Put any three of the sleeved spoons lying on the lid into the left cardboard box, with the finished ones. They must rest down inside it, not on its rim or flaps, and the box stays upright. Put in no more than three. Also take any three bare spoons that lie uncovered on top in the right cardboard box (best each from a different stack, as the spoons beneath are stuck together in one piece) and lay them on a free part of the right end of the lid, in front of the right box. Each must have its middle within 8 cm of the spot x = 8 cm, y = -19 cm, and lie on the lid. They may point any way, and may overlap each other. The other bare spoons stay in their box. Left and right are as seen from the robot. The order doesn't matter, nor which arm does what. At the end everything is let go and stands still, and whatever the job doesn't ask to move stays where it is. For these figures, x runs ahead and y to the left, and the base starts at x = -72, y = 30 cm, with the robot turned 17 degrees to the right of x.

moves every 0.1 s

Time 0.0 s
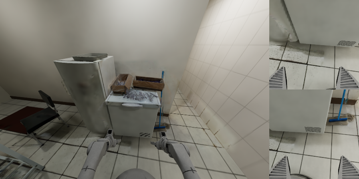C532 R561723343496588547600504501119e555615228 L452720347500586551600500500119e441615228 E500533

R496498504501499501500e502501502 E497499
R486491516502495502500e508502508
R472481532504489505500e516504517
R463472543505484506500e525505527
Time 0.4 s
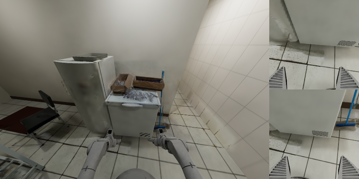C532 R551718351486586549599510512119e559616233 L452720347500586551600500500119e441615228 E500533

R458466545505480506500e532503535
R459461542504477506500e539500542
R466459534502476505500e546495548
R481460523499475503500e552488552
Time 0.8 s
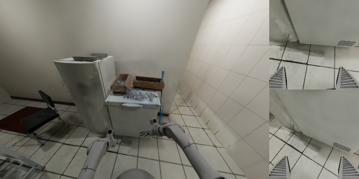C532 R531703363460581542587520545119e575615249 L452720347500586551600500500119e441615228 E500533

R500463513496476500500e555479554
R523464505493479498500e558470553
R544463498491484497500e559461548
R564460494489489496500e559453541
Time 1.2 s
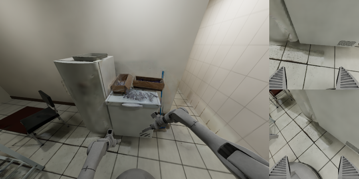C532 R536689359450585517570528566119e597603268 L452720347500586551600500500119e441615228 E500533

R577454489487494496500e557446533
R585446490486500497500e553442525
R585439488486505499500e548441514
R579433489488509502500e543442504
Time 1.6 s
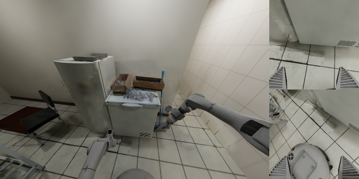C532 R565669350449586497569543558119e617581277 L452720347500586551600500500119e441615228 E500533

R569432489490512504500e537446495
R558434491492514505500e530453489
R546439492494513505500e524460486
R535449493496512505500e518469485
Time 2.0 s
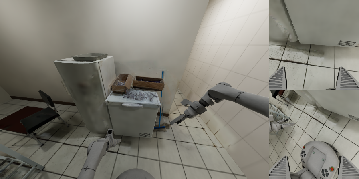C532 R585645345441581495573555540119e628564274 L452720347500586551600500500119e441615228 E500533

R525460496498509505500e513478487
R515477497499506503500e507487491
R506489501501503501500e503494496
R503497500
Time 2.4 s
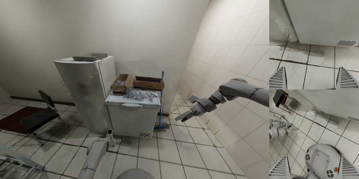C532 R590636344438579499574558535119e631559270 L452720347500586551600500500119e441615228 E500533

hold
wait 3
B505498505
B509496509
B514494513
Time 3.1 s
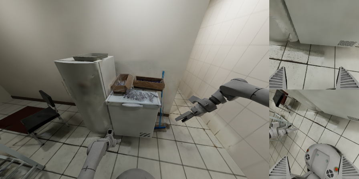C532 R590636344438579499574558535119e631559271 L451720347500586551600500501119e442615229 E500533

B517491514
B519490515
B520489514
B520489514
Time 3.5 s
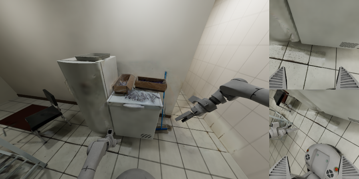C532 R586632342438579499574558534119e626554268 L447715346500586551600500500119e436611227 E500533

B520489514
B520489514
B520489514
B520489514
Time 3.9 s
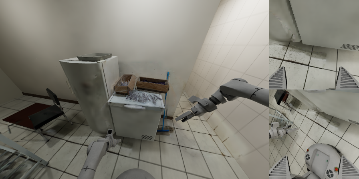C532 R590630345438579499574558534119e631552271 L452713348500586551600500500119e441609229 E500533

B520489515
B519489515
B519489514
B519489514
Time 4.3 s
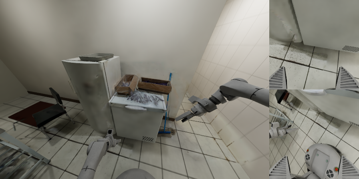C531 R588627345438579499574558534119e629550272 L449711349500586551600500501119e439606230 E500533

B519489514
B520489514
B520489514
B520489514
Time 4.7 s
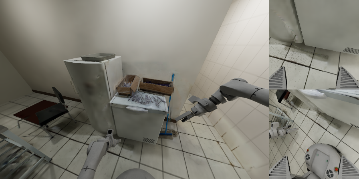C531 R588630340438579500574558534119e628553266 L449714345500586551600500499119e438609226 E500533

B520489514
B520489514
B519489514
B519489514
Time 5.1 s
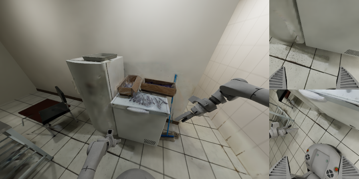C532 R588632342438579500574558533119e628555267 L450716347501586551600500499119e438612229 E500533

B519489514
B519489515
B520489515
B520489515
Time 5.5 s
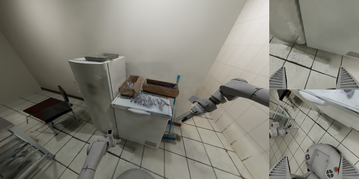C531 R587626346438579498573558535119e629548273 L448709348499586551600500502119e439605229 E500533

B520489514
B520489514
B519489514
B519489514
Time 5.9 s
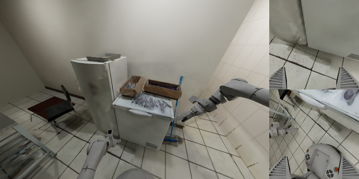C531 R589628345438579499574558535119e630550272 L451712348500586551600500501119e440607230 E500533

B519489514
B519489514
B519489514
B519489514
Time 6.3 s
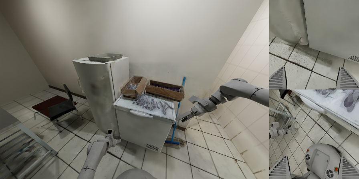C532 R589631344438579500574558533119e629554269 L451715349500586551600500499119e439610230 E500533

B519489514
B520488514
B520488514
B520488514
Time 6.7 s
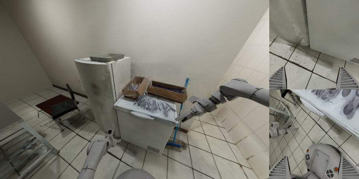C531 R591630347438579499574558534119e632552274 L452713351500586551600500500119e442609232 E500533

B520489514
B519489514
B519489514
B519489514
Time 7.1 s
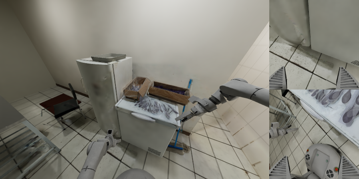C531 R588629348438579499574558535119e629551275 L449712351500586551600500501119e439608232 E500533

B519489514
B519489514
B519489514
B519488514
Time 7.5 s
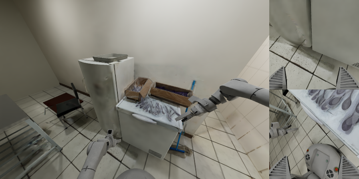C531 R590628350438579499574558535119e632551276 L452712353500586551600500501119e442607234 E500533

B519488514
B519488514
B519489514
B519489514
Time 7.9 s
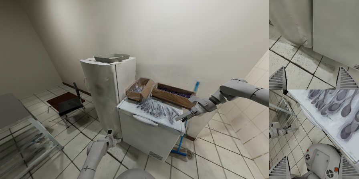C530 R589628346438579499574558534119e629551272 L450712350500586551600500500119e439607231 E500533

B519489514
B519489515
B519489515
B519488514
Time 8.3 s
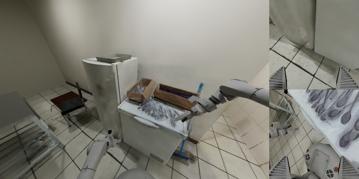C531 R588628346438579499574558534119e629551272 L450712349500586551600500500119e439607231 E500533

B519488514
B519488514
B519488514
B519489514
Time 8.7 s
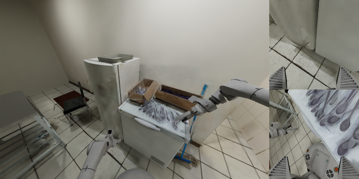C531 R588630344438579499574558534119e629552270 L450713348500586551600500500119e439609230 E500533

B519489514
B519489514
B519489514
B519489514
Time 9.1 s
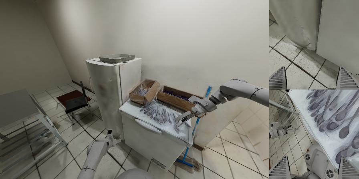C531 R588628344438579499574558534119e629551271 L450712348500586551600500500119e439608229 E500533

B519488514
B519488514
B519488514
B519488514
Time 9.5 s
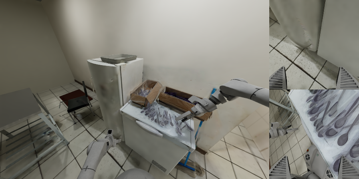C531 R589629345438579499574558534119e630551271 L451712349500586551600500500119e440608231 E500533

B519489514
B519489515
B519489514
B519489514
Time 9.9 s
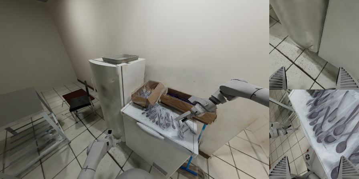C531 R588626346438579499574558534119e628549273 L449710350500586551600500500119e439605231 E500533

B519489514
B519489514
B519489515
B519490515
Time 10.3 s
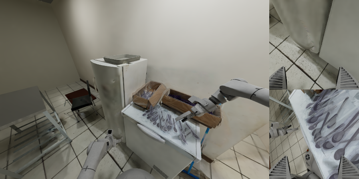C533 R587633342438579499574558534119e628555268 L449716346500586551600500500119e438612227 E500533

B519490515
B519490514
B519490514
B520491514
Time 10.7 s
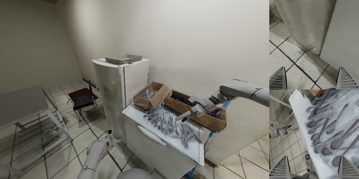C531 R588630347438579499574558534119e628552273 L449714351500586551600500500119e439609232 E500533

B520491514
B520491514
B521491514
B521492514
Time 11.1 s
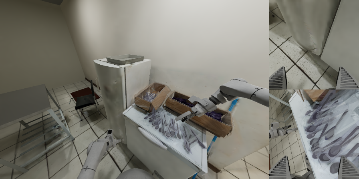C532 R587633342438579500574558534119e627555268 L448716347500586551600500500119e437612228 E500533

B521492514
B521492514
B520492514
B516494510
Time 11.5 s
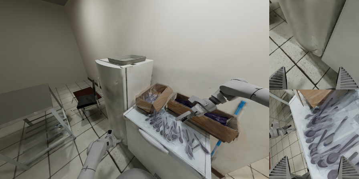C532 R588627345438579499574558535119e629550271 L449711348500586551600500501119e439606229 E500533

B511496506
B507498502
hold
hold
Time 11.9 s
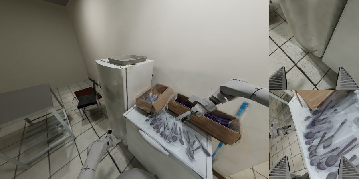C532 R588627344438579499574558534119e629550271 L450711347500586551600500501119e439606229 E500533

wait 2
R500501501e499501502
R502504503501497498500e499501503
R504509506504494496500e498500504
R503510513507491495500e498499505
R505514515509488493500e497499507
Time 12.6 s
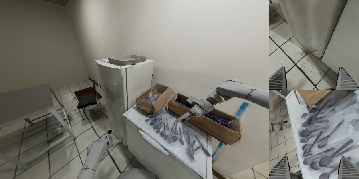C530 R589631346444583498574551543119e626549272 L449710350500586551600500499119e437605231 E500533

R504513521511485492500e497499508
R504514523512482491500e496498509
R502513527514479490500e496497511
R500511529515476490500e496496511
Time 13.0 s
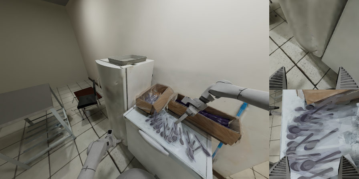C530 R592639354457590499565532569119e625548276 L449710350500586551600500499119e437605231 E500533

R497509530515473490500e496494512
R494506531516470489500e496493513
R490502531516467489500e496491513
R487501527515465490500e496489513
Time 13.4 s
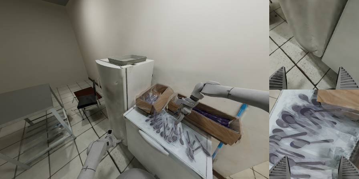C530 R591645363472596501532508595119e623546280 L449710350500586551600500499119e437605231 E500533

R485499524514463490500e496487513
R484497518512462490500e496485512
R483497511510461490500e496483512
R486497504508460491500e497481510
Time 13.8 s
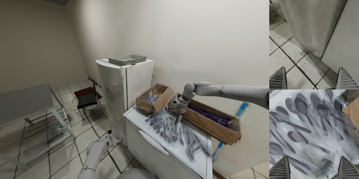C530 R587648367486599503477493597119e622540285 L449710350500586551600500499119e437605231 E500533

R490497496506460491500e498480509
R496497489503461491500e498479508
R502497482500462490500e498478507
R511497476498464490500e499478505
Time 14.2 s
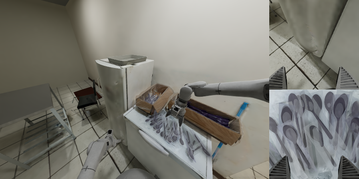C530 R589650358500600500429500571119e621533287 L449710350500586551600500499119e437605231 E500533

R519496471496466491500e499477503
R527494469494469490500e499477502
R532491469492472490500e499479502
R535490469491475491500e499480501
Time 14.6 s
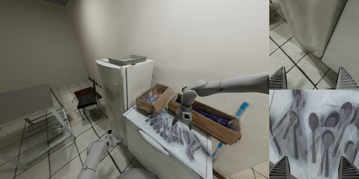C530 R601649343516598492408517534119e621525288 L449710350500586551600500499119e437605231 E500533

R538489469491478491500e500481499
R537487473492482492500e500482498
R533486477493485493500e500485498
R528487482494489494500e500488499
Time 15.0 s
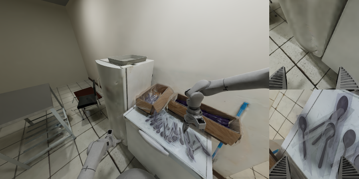C530 R616645332529595486405530509119e622519287 L449710350500586551600500499119e437605231 E500533

R521490487495492496500e499491500
R513493492497495497500e499495500
R506496497e500498500
R503498499
